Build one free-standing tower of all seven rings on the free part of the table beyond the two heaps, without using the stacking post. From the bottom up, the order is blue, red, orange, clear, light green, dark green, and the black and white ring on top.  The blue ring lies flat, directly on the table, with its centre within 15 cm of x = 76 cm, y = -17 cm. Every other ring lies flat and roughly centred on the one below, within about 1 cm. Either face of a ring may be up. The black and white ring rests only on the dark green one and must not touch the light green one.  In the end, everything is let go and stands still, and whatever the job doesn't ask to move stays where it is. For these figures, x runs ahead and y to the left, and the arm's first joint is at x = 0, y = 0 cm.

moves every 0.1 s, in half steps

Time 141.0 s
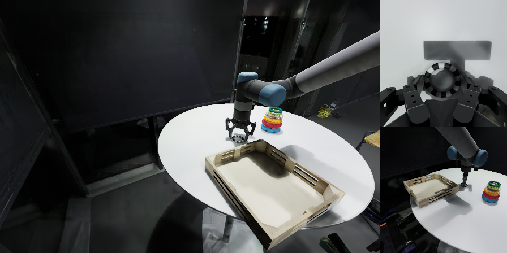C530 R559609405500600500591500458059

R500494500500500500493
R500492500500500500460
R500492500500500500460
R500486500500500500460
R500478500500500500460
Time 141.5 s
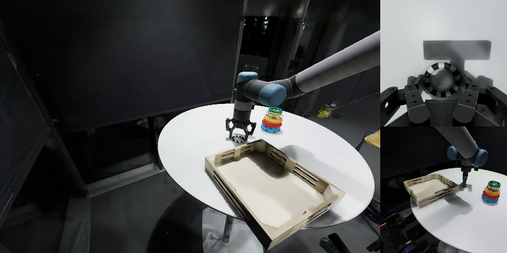C530 R559609405500600499591499458057

R500468502
R503458504
R508454507
R512452510
R515458511
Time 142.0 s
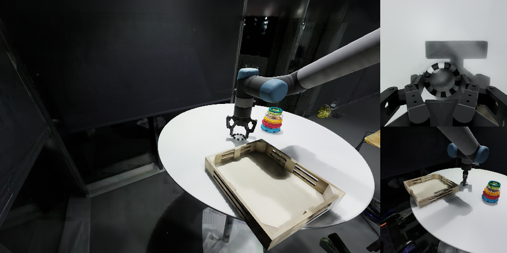C530 R559605405501600499591499458057

R517462513
R515470511
R512476510
R508480509
R506484507
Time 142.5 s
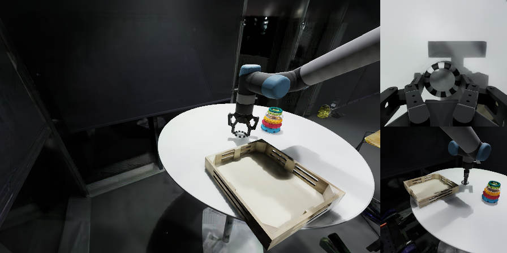C530 R561602406500600499591499458057

R503486505
R503490504
R500494502
hold
hold
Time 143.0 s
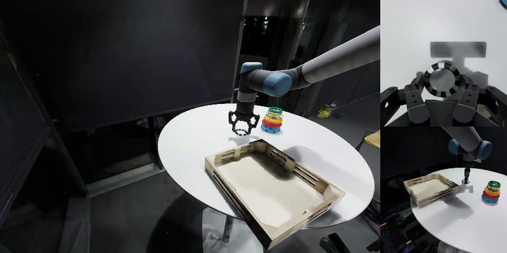C530 R562600406500600500591500458057

hold
R498504498
R498504498
R498504498
R500504500
R500504498
R500504498
R550464533
R665372594
R662372593
R763294623
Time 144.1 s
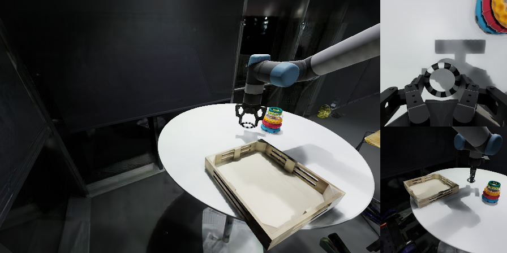C530 R574591414500600499591499458057

R715330592
R665370566
R660374550
R613412532
R582434520
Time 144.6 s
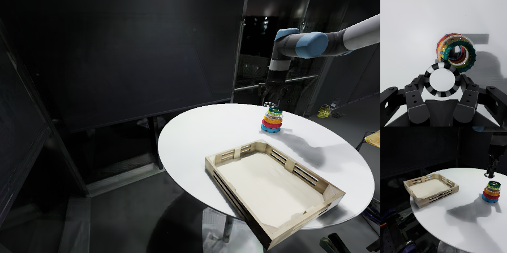C530 R600571424500600499591499458057

R550458512
R528474506
R515482503
R509488502
R506490501
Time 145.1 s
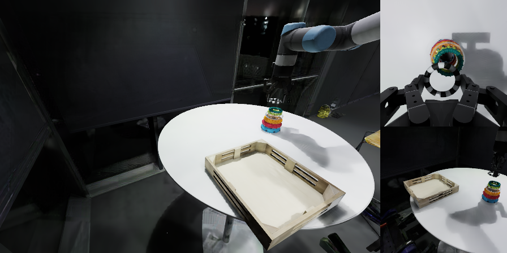C530 R604568425500600499591499458057

R502494500
hold
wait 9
R504508501
R509514504
R516522507
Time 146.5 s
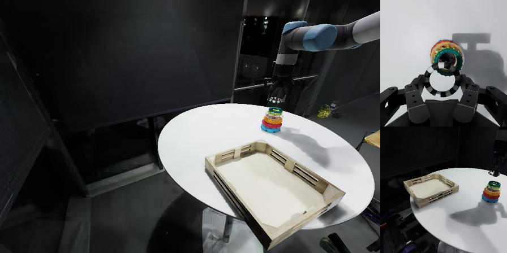C530 R605567426500600500591500458057

R522530510
R525536511
R527540511
R524542509
R520544508
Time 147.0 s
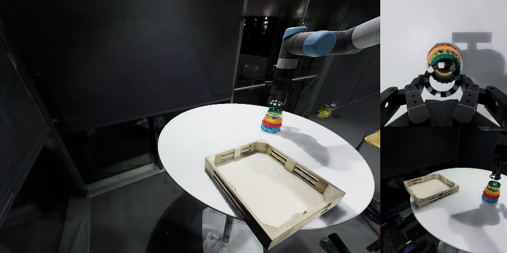C530 R608572427500600500591500458057

R515542505
R511538504
R509532502
R507526503
R507520503
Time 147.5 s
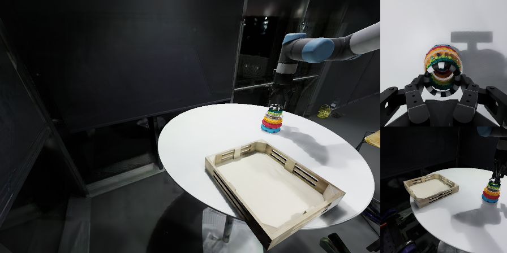C530 R609577427500600500591500458057

R504516501
R504512501
R504508501
R504506501
R504506501
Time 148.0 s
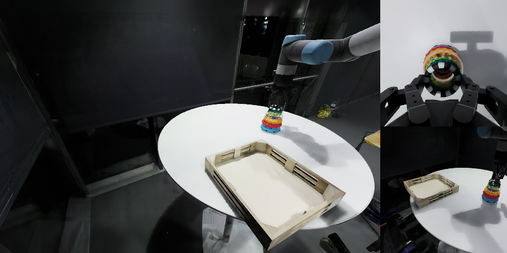C530 R609578427500600500591500458057

R504504501500500500514
R504504501500500500509
R504500501500500500517
R502498500500500500517
R500490500500500500517
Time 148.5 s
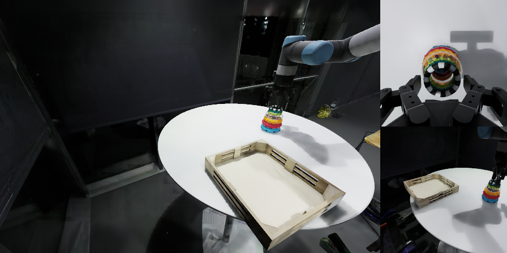C530 R609578428500600500591500458069

R500480500500500500506
R500470500
R498458500
R498450500
R498444502
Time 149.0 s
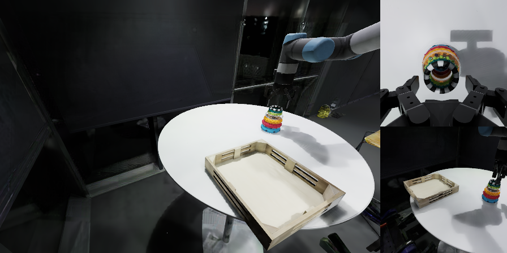C530 R609576427500600499591499458073

R498440502
R498438502
R498438500
R496438499
R495440495
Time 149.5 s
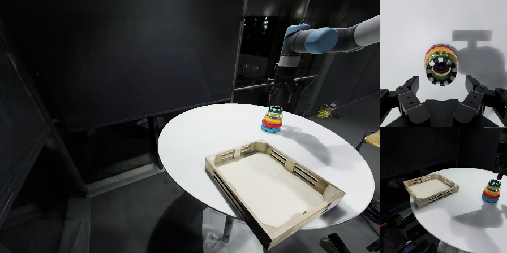C530 R609569427500600499591499458073

R492442491
R492448489502500500512
R489456488502500500512
R490464490502500500512
R490470492502500502512
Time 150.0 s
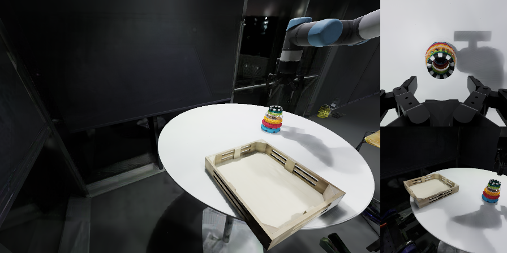C530 R609564426500600499591499458082

R493476495502500502506
R493480497
R493484497
R493486497
R496488499
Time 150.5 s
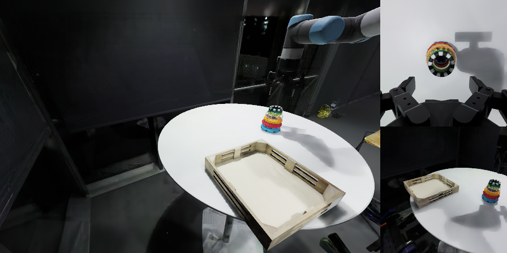C530 R609562425500600499591500458085

R496492499
R496496499
R498498500
hold
hold
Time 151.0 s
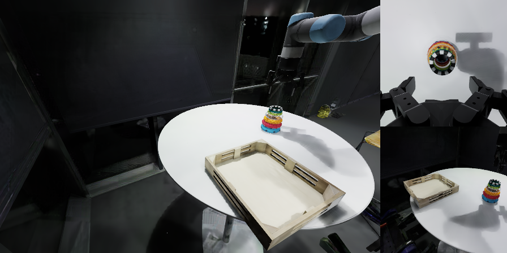C530 R608561425500600500591500458085

hold
hold
hold
hold
hold
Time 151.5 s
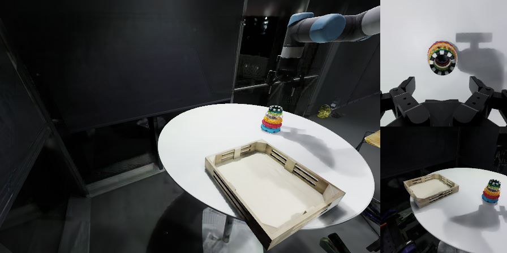C530 R608561425500600500591500458085

hold
hold
hold
hold
hold
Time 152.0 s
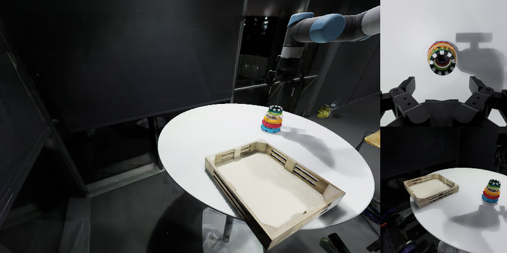C530 R608561425500600500591500458085

done
